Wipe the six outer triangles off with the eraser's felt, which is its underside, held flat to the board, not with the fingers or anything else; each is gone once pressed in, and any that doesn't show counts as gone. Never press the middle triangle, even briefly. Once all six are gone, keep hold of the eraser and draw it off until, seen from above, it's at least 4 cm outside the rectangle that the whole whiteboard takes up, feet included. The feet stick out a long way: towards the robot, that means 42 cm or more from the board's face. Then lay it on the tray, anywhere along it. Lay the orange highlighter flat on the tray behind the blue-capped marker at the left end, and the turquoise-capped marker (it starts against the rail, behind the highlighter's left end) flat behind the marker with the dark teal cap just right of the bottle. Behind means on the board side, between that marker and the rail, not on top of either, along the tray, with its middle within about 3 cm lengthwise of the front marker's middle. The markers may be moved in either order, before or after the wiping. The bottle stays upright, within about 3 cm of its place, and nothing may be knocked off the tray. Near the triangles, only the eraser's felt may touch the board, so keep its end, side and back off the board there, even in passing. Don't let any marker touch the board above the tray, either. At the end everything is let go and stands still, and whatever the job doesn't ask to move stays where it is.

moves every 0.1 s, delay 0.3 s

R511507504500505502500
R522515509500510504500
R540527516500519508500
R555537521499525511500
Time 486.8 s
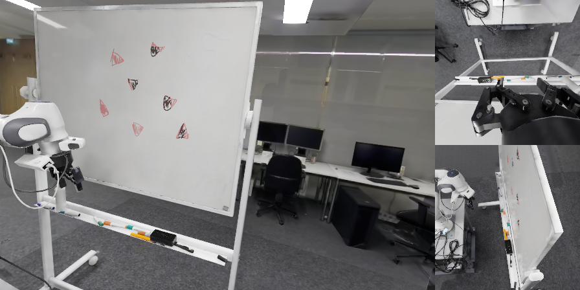C511 R366599431514597518406507535088e319531306

R565544526498530513500
R569548530498532515500
R571547534497534515500
R572547537497534516500
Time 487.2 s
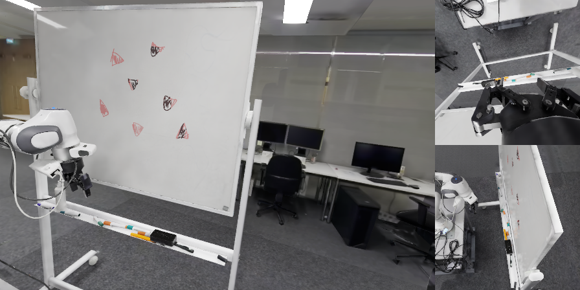C511 R374604433512598518411502546088e320526312

R574547538497534515500
R575548538498534515500
R576549538498534515500
R576549537498534515500
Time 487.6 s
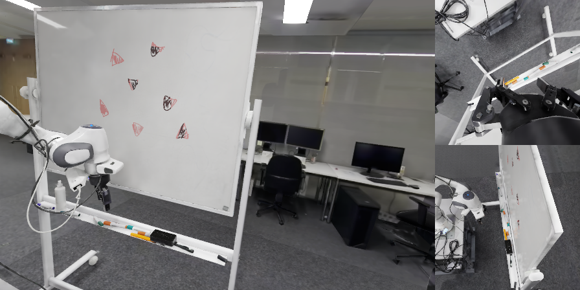C511 R392617439504599516431491572088e328514335

R577549537498534514500
R578549538498533514500
R577550538498533514500
R577550538498533514500
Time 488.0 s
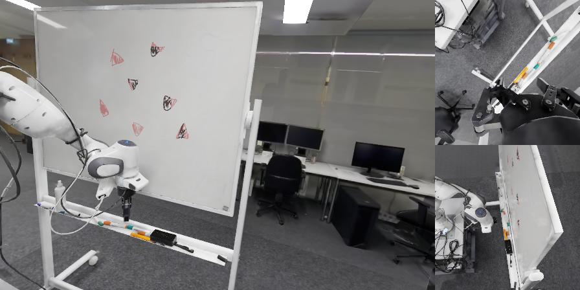C511 R412631447494599516461483590088e345511361

R568545534498530514500
R561539531498526513500
R546528525499520511500
R534518521500515509500
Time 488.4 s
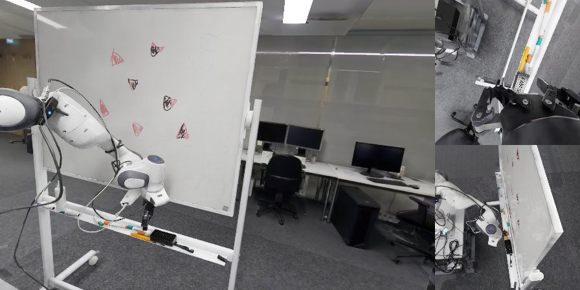C511 R435647457488597519499481598088e363519384

R520508515500509507500
R510501511500505505500
R504497508501503504500
R502495505501502504500
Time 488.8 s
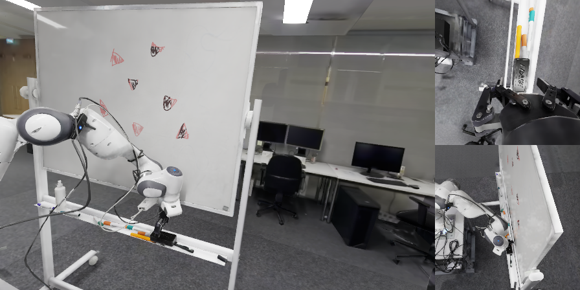C511 R449657462484596521520482596088e374529395

R500496504501502504500
R500496503500502504500
R501497502500502503500
R502499501
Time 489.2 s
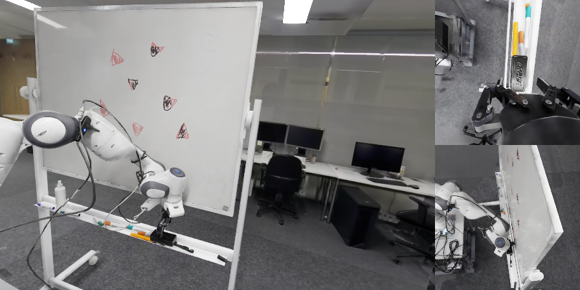C511 R450657464484596521522483596088e376531397

hold
hold
hold
hold
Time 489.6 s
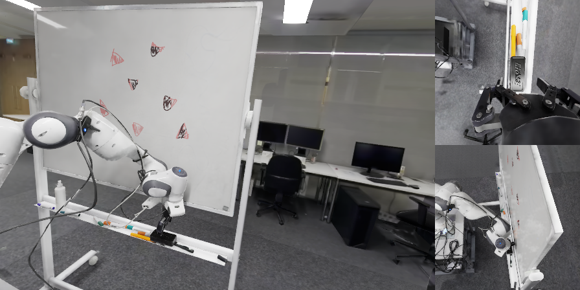C511 R450656464481596522524483596088e376531397

hold
hold
hold
R498511502
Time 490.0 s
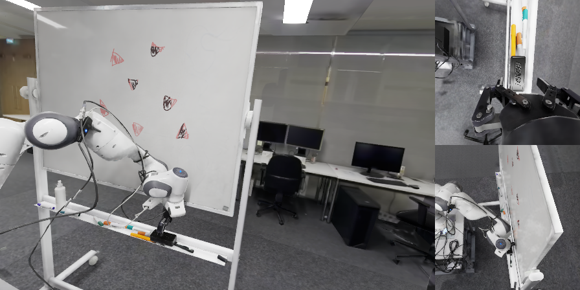C511 R450657464481596522524483596088e377532397

R497523505500499499500
R496534507500499499494
R497543510501498498494
R500539511501497497494
R502532510501497497500
R504519508502498497500
R505509506502498497500
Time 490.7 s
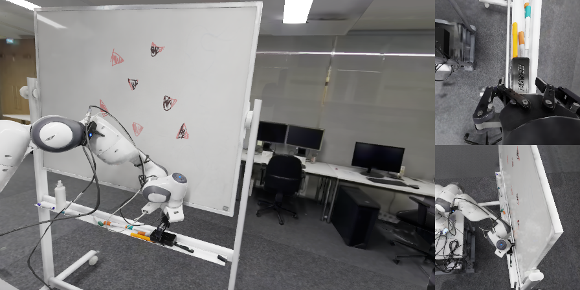C511 R448664465479595521525485596082e379535400

R505503505502498497460
R504501504502498497460
R504501504502498497460
R503502503502498497460
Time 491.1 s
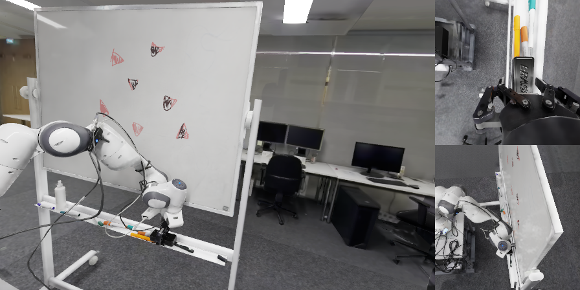C511 R448671466478596520524485596081e381539402

R502502502502499497460
R501502501501500498460
R500502499501500499460
R499503498500500499460
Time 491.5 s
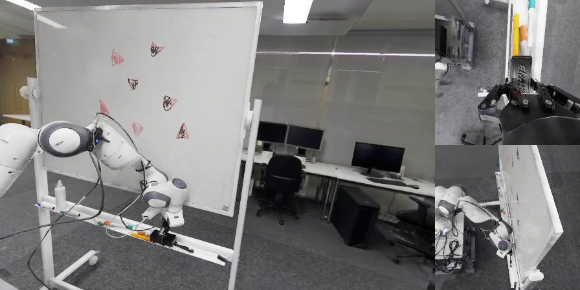C511 R449670467480596521523484596052e381539403

R499503497
R499503497
R498503497
R498502497
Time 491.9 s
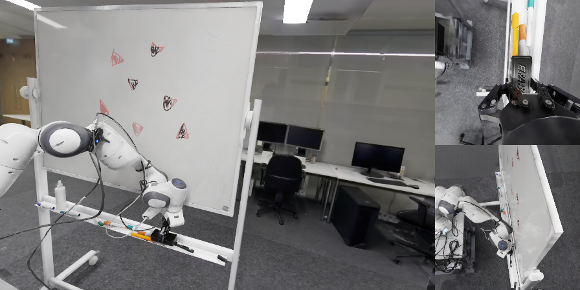C511 R449670468481596522522482596052e381539402

R498502497
R498502497
R498502497
R498502497
R498502497
R498502497
R498502497
R498502497
R499489489
R500475482
R498454475501496494490
R494435469503492490490
R485421469505486482490
R475415471507482477490
R467415472508479474490
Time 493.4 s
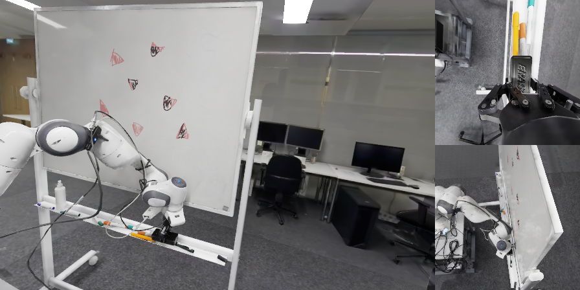C511 R452666466484596523520480596052e379536400

R461417472508478473490
R459420473508477472490
R460422474508477472490
R459424478508477472490
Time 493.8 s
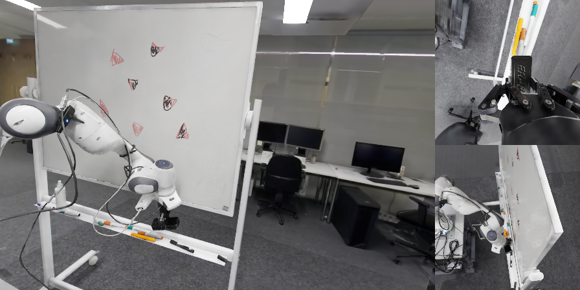C511 R451644462503595530498470595052e367522387

R459425482509476472490
R458427488509476471490
R458429493509476471490
R457431499509476471490
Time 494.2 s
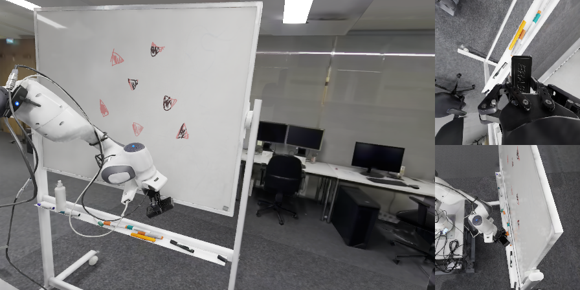C511 R446624458521590539471467590052e353513371

R456433503509476472490
R457434507509476472490
R458435508510475472490
R459436509510475472490
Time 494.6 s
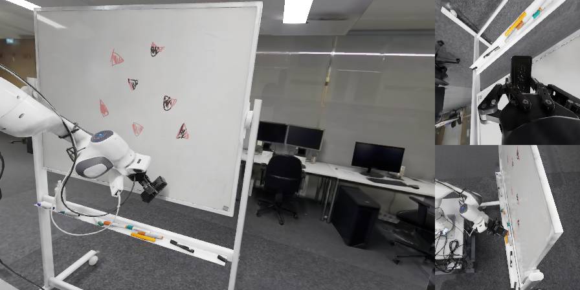C511 R438602458537576553442474577052e340510353

R459437510510475473490
R459438511509475473490
R459438512509475473490
R463443513509477476490
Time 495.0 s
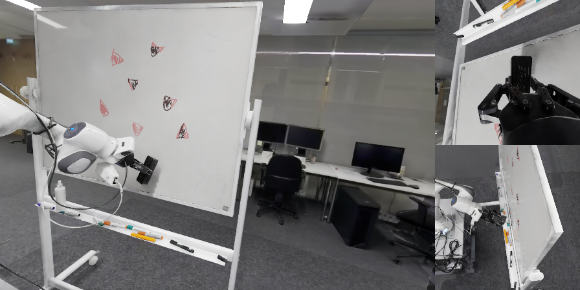C511 R427579463544555571418492557052e337513336

R467448514508478478490
R476456523507482483490
R484461532505485487490
R495469541503490492490
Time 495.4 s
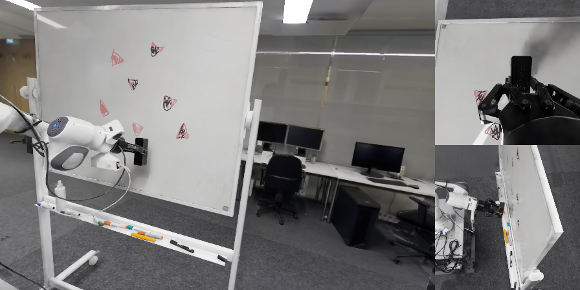C511 R419562468541538583409511540052e342517325

R503474546502493495490
R508482544500496498490
R511488542
R509493531
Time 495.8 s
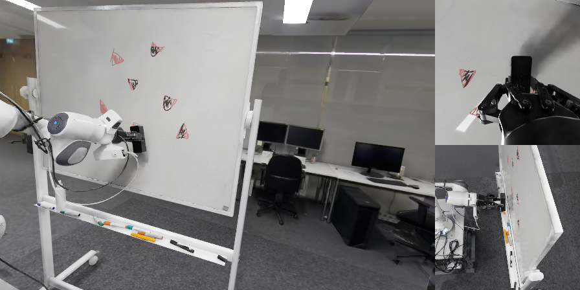C511 R413548475533526591407524527052e351519322

R506497521
R504499512
R502500508
R501500506
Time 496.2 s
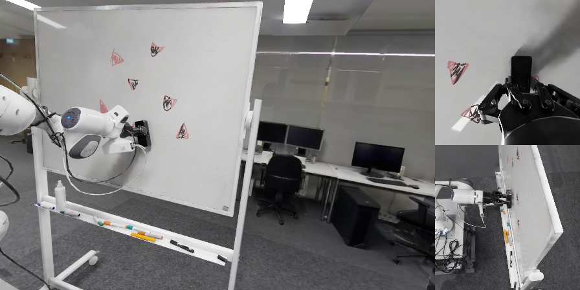C511 R415544484532525591407526526052e356516329

R500501506
R500501505
R499501504
R499501503
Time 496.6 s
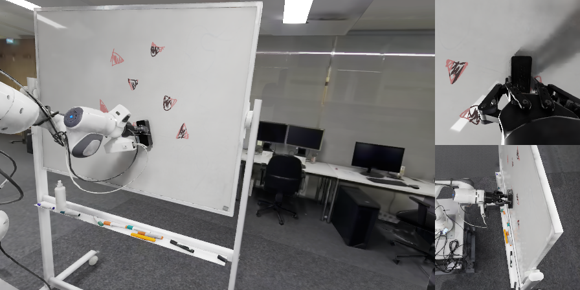C511 R416543486532525591407527526052e356516331

R499501501
hold
hold
R500501502
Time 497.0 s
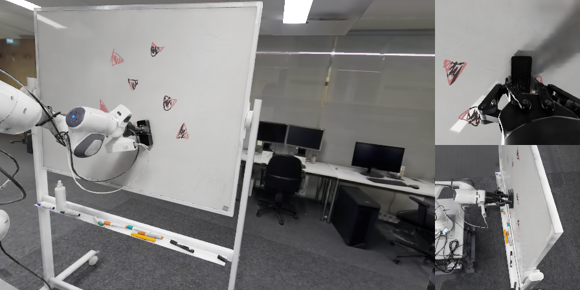C511 R416543487531525592407526525052e357516332

R500501503
R488497506
R475493510
R462488513
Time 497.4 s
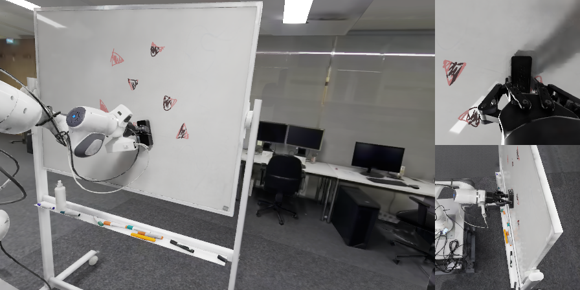C511 R416543487531525592407526525052e357516332

R449485518
R450487517
R453490515
R455491514
R458491513
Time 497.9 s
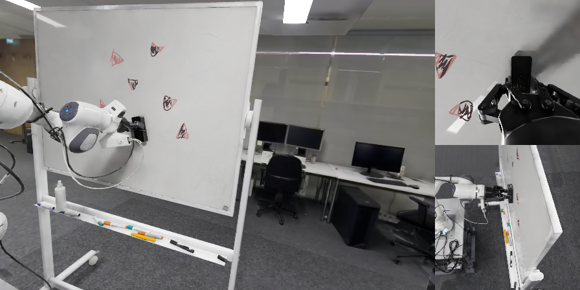C511 R407539490530525592406526524052e351514333

R459490514
R461489514
R465489513
R464489514
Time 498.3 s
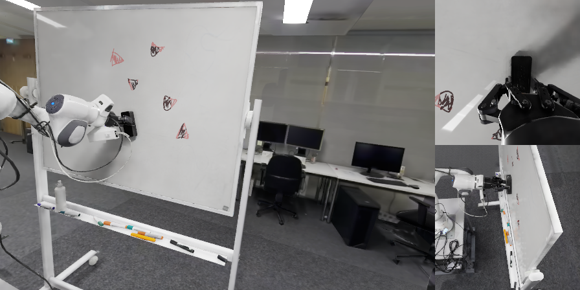C511 R392535494529525592406526523052e339513335

R461488514
R459487513
R455486514
R455485514
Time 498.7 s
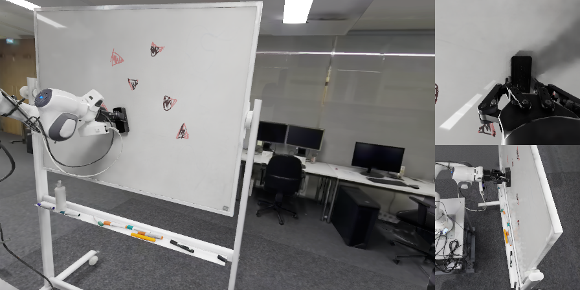C511 R381532497530525592406525524052e329513337

R460486512
R460485512
R461485512
R468487510
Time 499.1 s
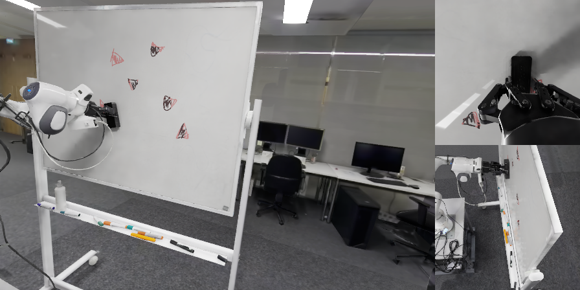C511 R369528501530525592406525523052e320515339

R476481508
R483476507500503499490
R496465504500503499490
R505457503500503499490
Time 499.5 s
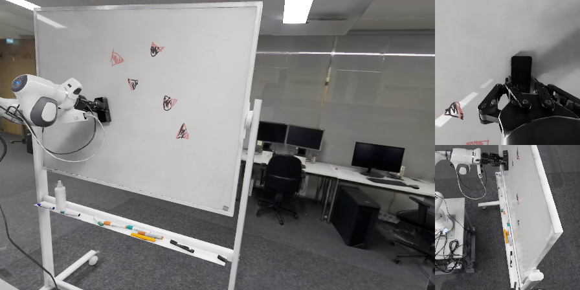C511 R354522505529526592406525522052e311517340

R515449501500503498490
R522443500500503498490
R526439500
R527438501
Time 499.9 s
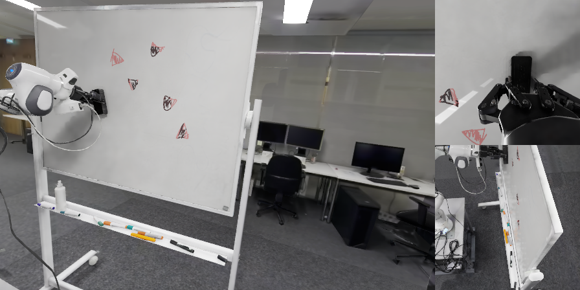C511 R351511506529525592406524523052e308518341

R527439504
R526439506498500498490
R526439508498499498490
R525438508498499498490
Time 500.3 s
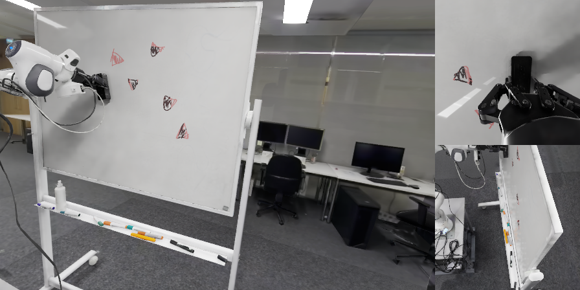C511 R356492504531524592406524526052e310517343

R526437509498499497490
R526437509498499497490
R531444507499498497490
R536451506499498498490
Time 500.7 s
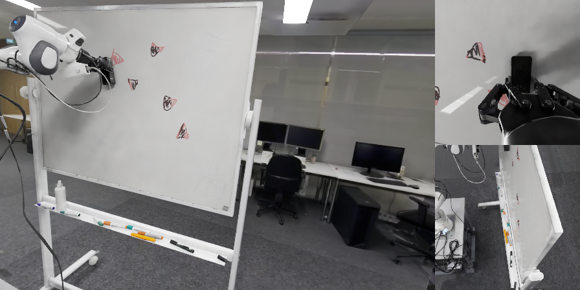C511 R363473503532525592406524526052e315515347

R543465504499498498490
R547475503499498498490
R543483503499498498490
R544487503499497498490
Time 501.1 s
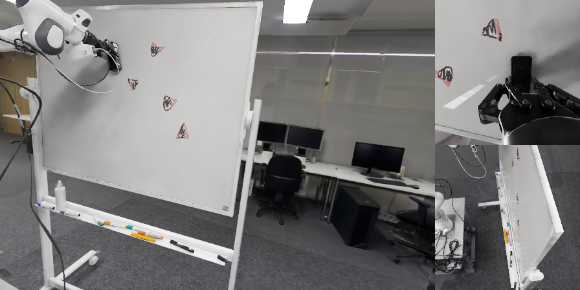C511 R371457502532525591407524527051e322512354

R544490502500497499490
R543492502500496499490
R545492501500496499490
R546492501500496499490
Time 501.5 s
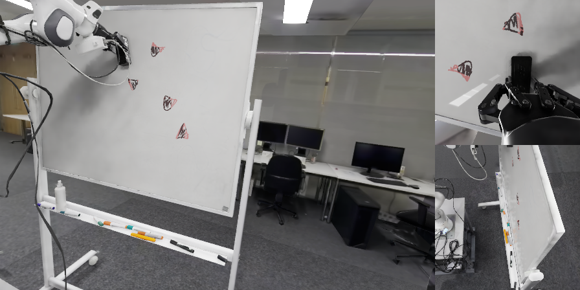C511 R384450499534525591407525528051e328511357

R544492501500497499490
R545491501500497499490
R545491501500496499490
R544491501500496499490
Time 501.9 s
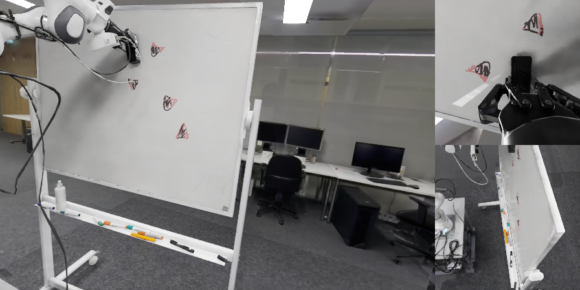C511 R397448495534526591407525527052e333511359

R545491501500496499490
R547491501501497499490
R540493503501497499490
R539501503501497499490
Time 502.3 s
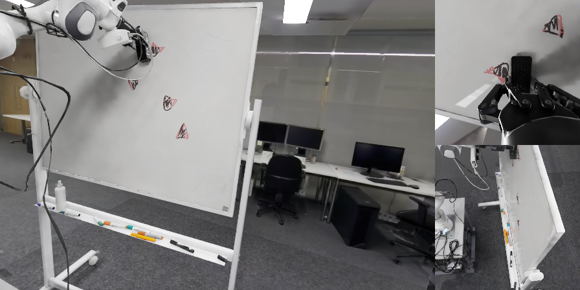C511 R410445491534526590407525527052e338511363

R538509503501497499490
R535524502501497499490
R533536501
R526537502
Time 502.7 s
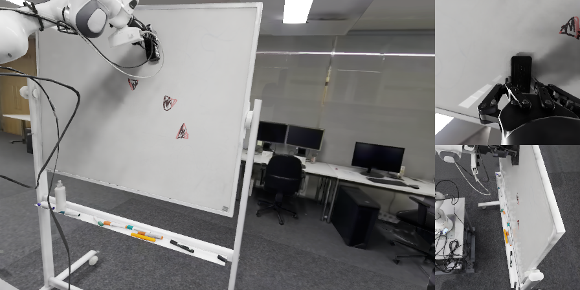C511 R420444489533527591407525527052e344511366

R523545502
R520552502
R519556501
R518562500
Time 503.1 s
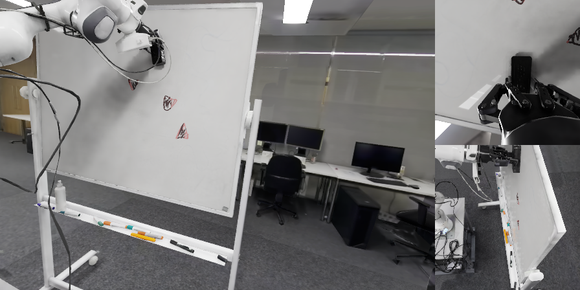C511 R427449487531527591406525524052e344511365

R517566500
R515564500
R514566500
R514567499
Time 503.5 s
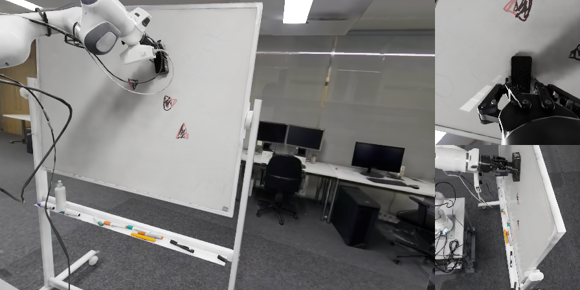C511 R432459485531526592406525524051e340510360

R513565499
R513565498
R513565498
R512563498
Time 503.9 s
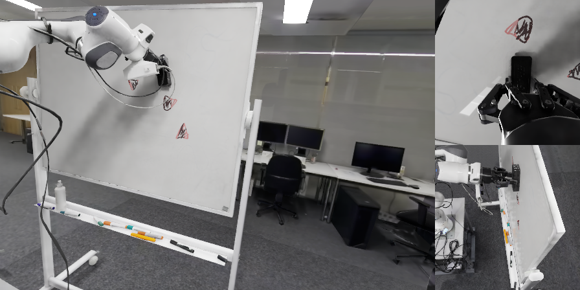C511 R436473483531526592406525524051e337510356

R513563497
R514564497
R514561497
R517561496
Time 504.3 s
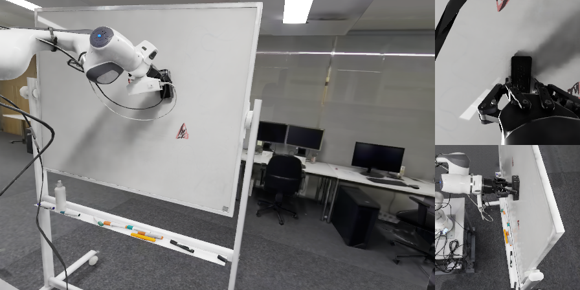C511 R439485482530526592406525524051e336510353

R520560495
R521557494
R524557493
R527555493500503498490
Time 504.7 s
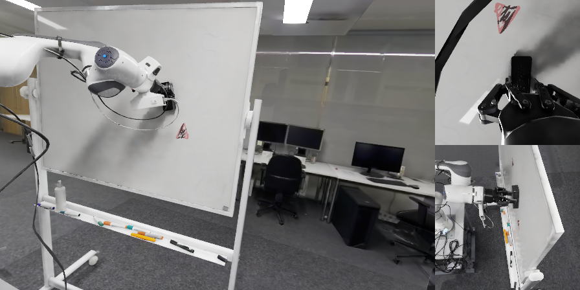C511 R443499480529525592406525523051e336511351

R528552493500503498490
R529552493500503498490
R529551493499503498490
R528548493499503499490
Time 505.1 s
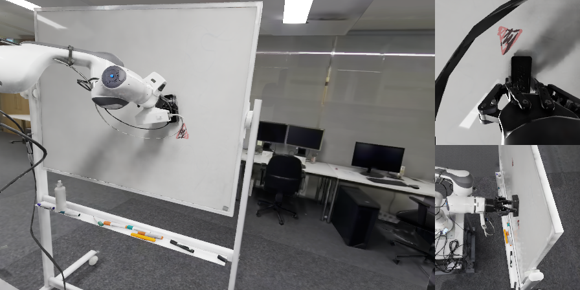C511 R449512478528525593406525522051e339510351

R522540495499503499490
R519535496
R515532497
R514531497
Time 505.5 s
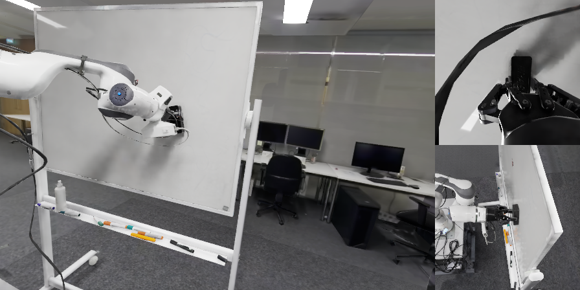C511 R455522476529525592406525523051e341510352

R513530497
R512528498
R511526498
R510525498
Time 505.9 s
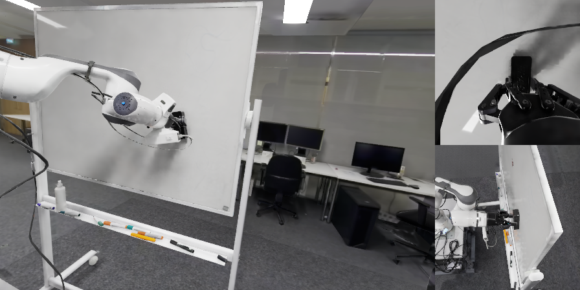C511 R460529475530525592406525524051e343510354

R509525498
R509525498
R508524498
R507521499
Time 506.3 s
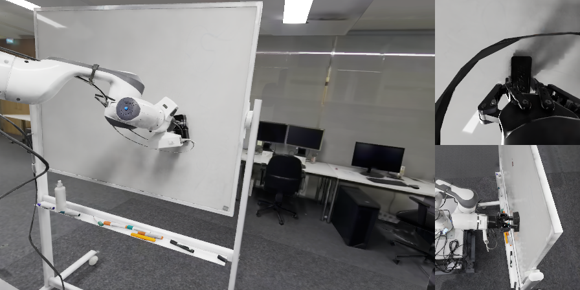C511 R462532474530524592406526524051e344510355

R505519499
R504517499
R504517499
R500500500500500500490
